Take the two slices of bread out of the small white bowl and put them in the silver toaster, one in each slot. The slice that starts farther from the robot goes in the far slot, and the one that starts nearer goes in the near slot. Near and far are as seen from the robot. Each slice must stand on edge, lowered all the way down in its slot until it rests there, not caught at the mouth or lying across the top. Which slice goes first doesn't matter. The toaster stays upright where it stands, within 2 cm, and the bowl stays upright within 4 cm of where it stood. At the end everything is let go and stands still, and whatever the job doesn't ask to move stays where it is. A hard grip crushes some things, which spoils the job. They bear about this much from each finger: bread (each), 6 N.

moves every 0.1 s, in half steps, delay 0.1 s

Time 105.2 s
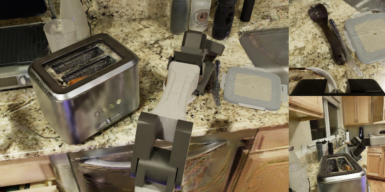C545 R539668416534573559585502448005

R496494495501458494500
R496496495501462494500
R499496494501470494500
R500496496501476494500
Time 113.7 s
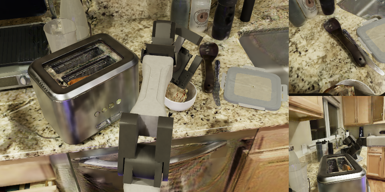C545 R524661427543564564578510438074

R502534508495498497500
R501532506495498497500
R501530506495498497500
R501530506495498497500
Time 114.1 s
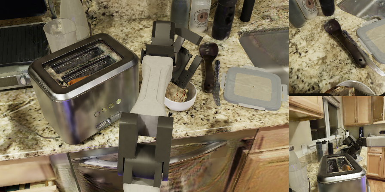C545 R525661427543564564578510438074

R501530506495496497500
R501530506494496499500
R501524503
R499510502
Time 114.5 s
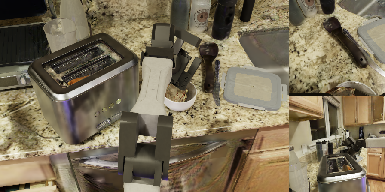C545 R525664428543564563578508438074

R499496502
R499486502
R499486502
R499486502
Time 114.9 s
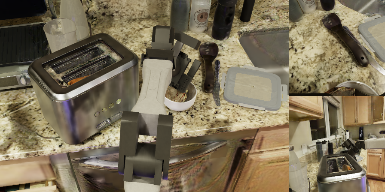C545 R525666428543565562579507439074

R499486502
R499486502
R499488502
R499488502
R498492499
R498494499
hold
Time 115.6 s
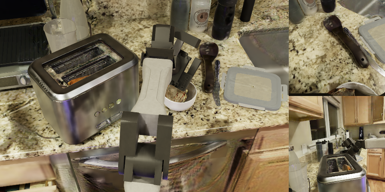C545 R525665428543565563579507439074

R499498497
R499498497
R500498496
R500498496
R500498496
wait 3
R505498492
R507500488
R510498485
R511496483
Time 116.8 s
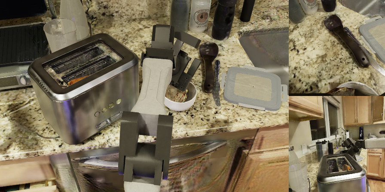C545 R524666428542565563579507439074

R517484485
R521474485
R524468484507502497500
R522470483
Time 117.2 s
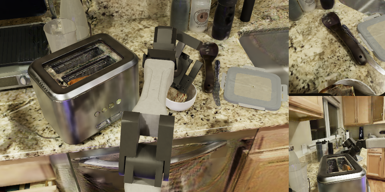C545 R526666426542566562579507439074

R520472484
R519474488
R516482493
R512486496
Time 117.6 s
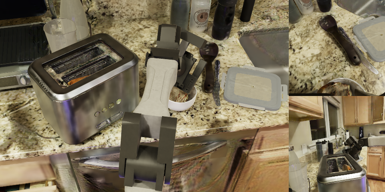C545 R528663423542566562579507439074

R508490498
R507492500
R507492500
R507490500
R506490501
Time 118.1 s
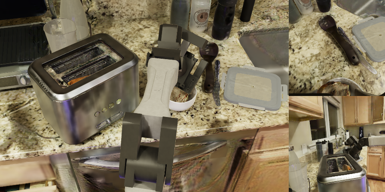C545 R528663422542566562579507439074

R507488504
R506490506
R503494507
R501498503
